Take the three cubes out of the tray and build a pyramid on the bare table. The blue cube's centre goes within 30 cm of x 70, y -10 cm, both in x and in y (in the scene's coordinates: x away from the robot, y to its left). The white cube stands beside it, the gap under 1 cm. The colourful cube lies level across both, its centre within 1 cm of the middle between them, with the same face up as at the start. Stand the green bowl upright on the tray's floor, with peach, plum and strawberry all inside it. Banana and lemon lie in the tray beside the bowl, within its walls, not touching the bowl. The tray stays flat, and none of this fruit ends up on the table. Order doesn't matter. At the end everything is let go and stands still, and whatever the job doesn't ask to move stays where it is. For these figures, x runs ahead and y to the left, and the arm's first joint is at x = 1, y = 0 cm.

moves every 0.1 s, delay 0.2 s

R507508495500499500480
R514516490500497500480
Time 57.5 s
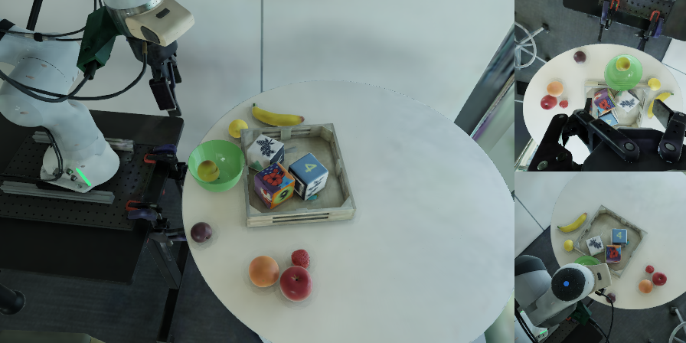C554 R460628387511599503489498599088e338568421

R528532480500493501482
R540545472499489501491
R550556465499485502500
R556562462498482503500
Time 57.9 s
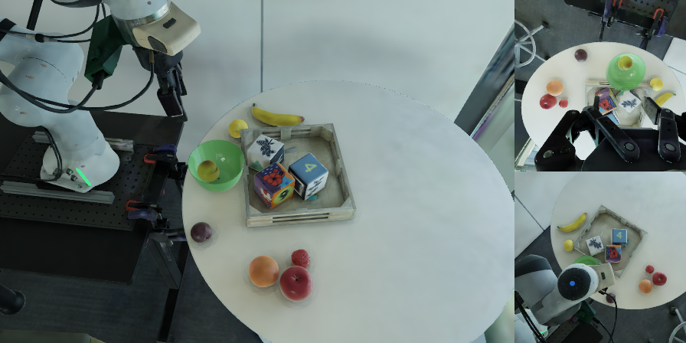C554 R463632385511599504486498599068e342566419

R559564459497479504500
R561562458497477505500
R564560457497475504500
R566559457497475504500
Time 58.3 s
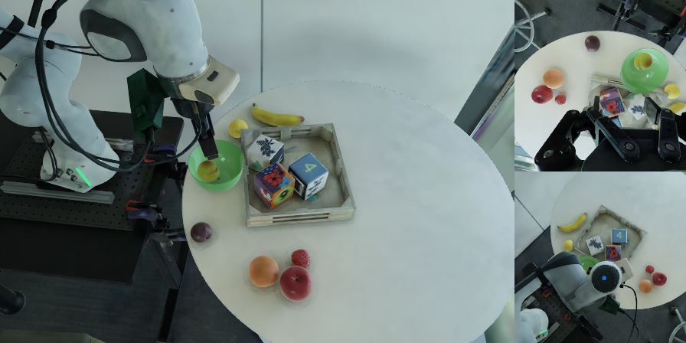C554 R476651375509599504470498595068e360560414

R567559456497475503500
R567560456497475503500
R567561455496475503500
R568562454496476503500
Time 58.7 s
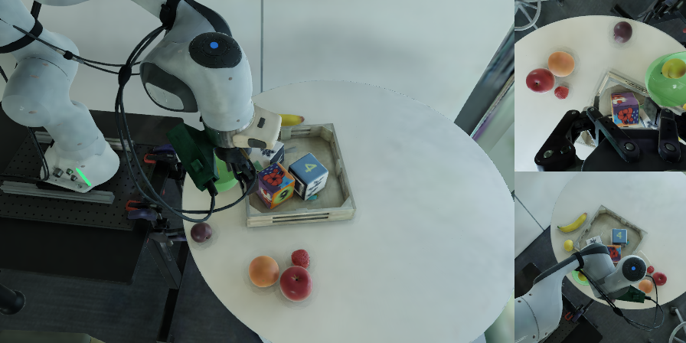C554 R491668364505600505448499585068e388559410

R567562454496478502500
R566562454496479502500
R560556458497483501500
R555549463498486500500
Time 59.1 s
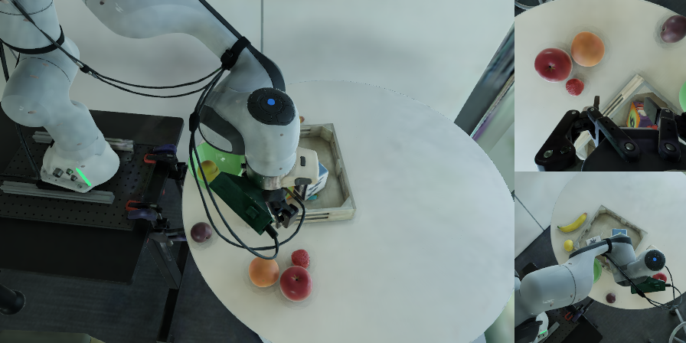C554 R507686353501600502430499572068e415567409

R545536471499490499500
R537525478500493498500
R527513486500495498500
R519504492501497498500
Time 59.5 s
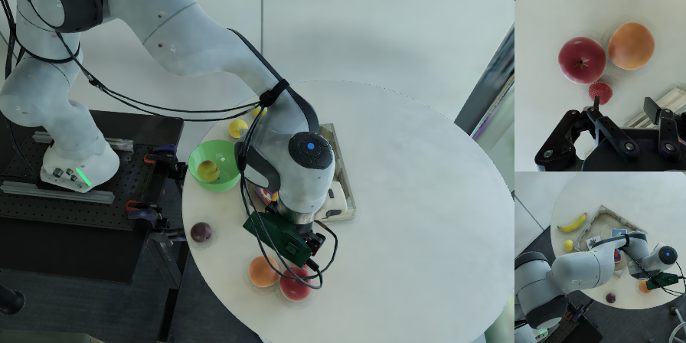C554 R519701344498600499422499562068e433580405

R514499496501498498500
R510497499
R508497500
R507497500
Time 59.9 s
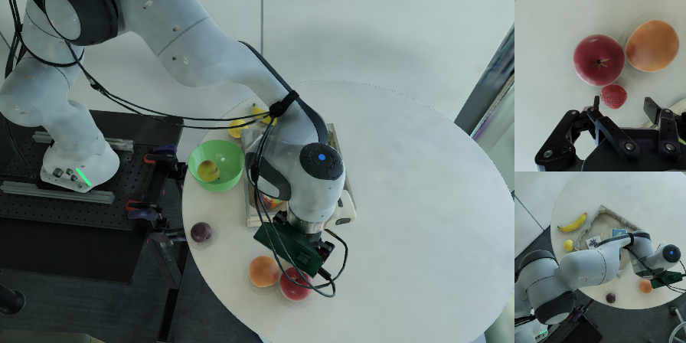C554 R523704341498600498420500560068e437584403

R505498500
R503499500
hold
hold
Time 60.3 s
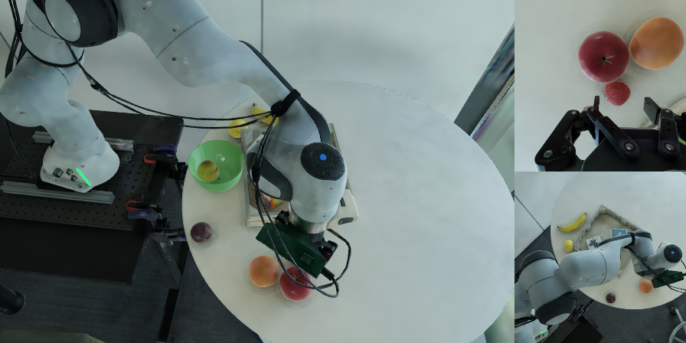C554 R524703341500600499420501559068e437584403

hold
hold
hold
hold
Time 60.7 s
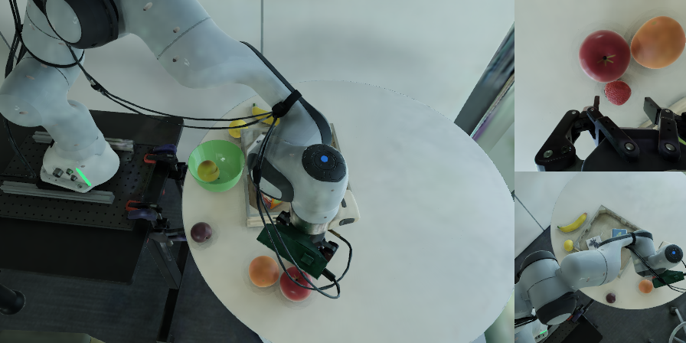C554 R525703341500600500419500559068e437585402

hold
R501510499
R504520498
R504528498
R505534497
R505531496
R506526495
R506516495498500498460
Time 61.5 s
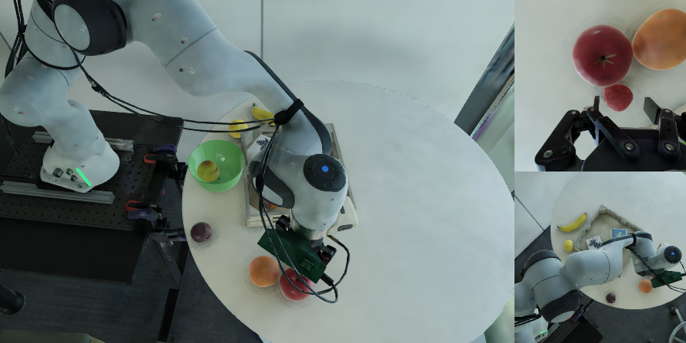C554 R524710342498600501420498559068e440588402

R506507495498500498460
R506502496498500498460
R505499496498500497460
R504500496499500498460
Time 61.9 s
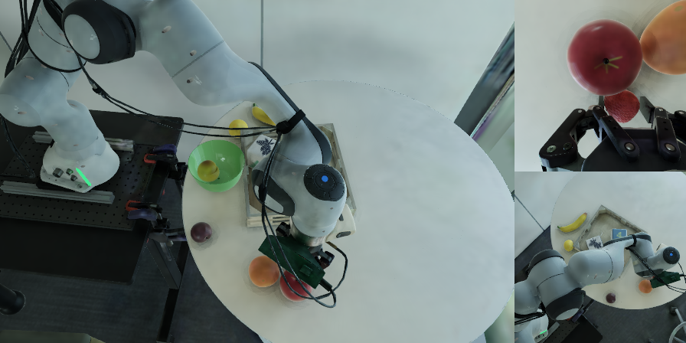C554 R525716341498600501420497559052e442591401

R503500497499500498460
R502490498499500498460
R501480499499500498460
R499466501
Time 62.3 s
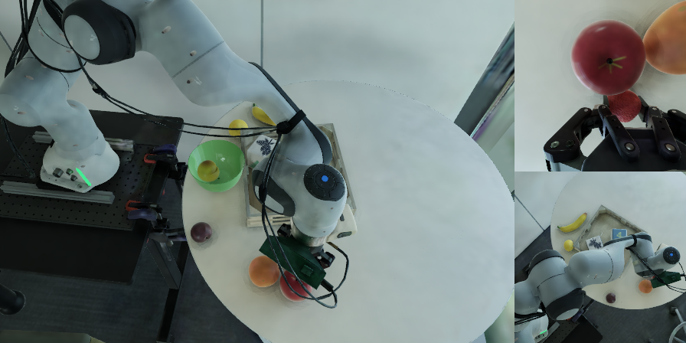C554 R525715341499600501420499560044e442591401

R496453502
R492452503
R488457504
R485471504500500503490
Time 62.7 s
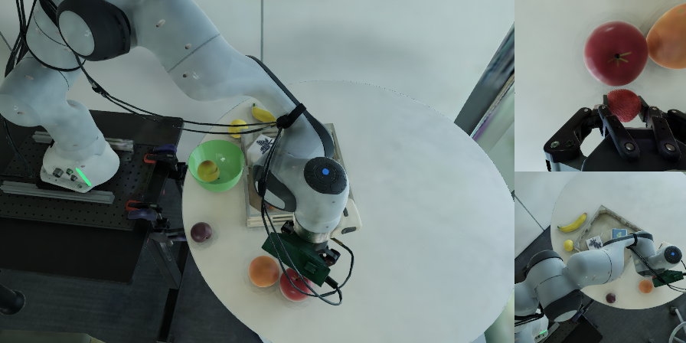C554 R528709340502600500420502559044e440589401

R484484505500500504490
R484493505499500505490
R484496504499500505490
R485496504499501504490
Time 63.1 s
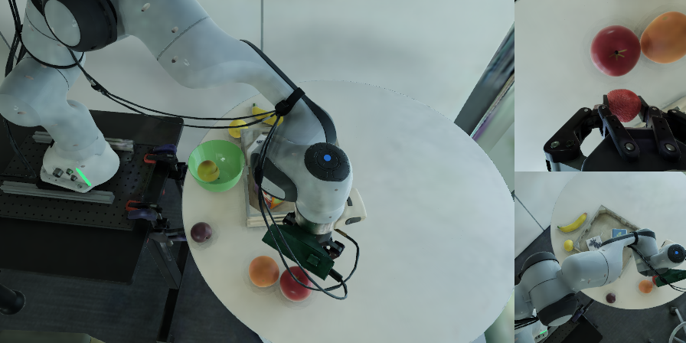C554 R529700340504600500419503559044e437585401

R486496504499501504490
R488495504499501503490
R492495504
R495496503
